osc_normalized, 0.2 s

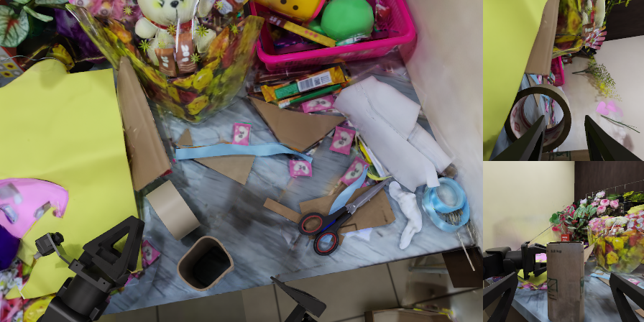R 396 13 103, 61 70 38, 75 -66 0, 99. L 517 197 85, 85 -52 4, -10 -9 99, 42. Camera 420 27 642, 34 1 -94, 1 -100 -1

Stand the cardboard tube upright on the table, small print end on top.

[0.002, -0.001, -0.002, 0.000, 0.000, 0.000, -1.00, 0.000, 0.000, 0.000, 0.000, 0.000, 0.000, 0.16]
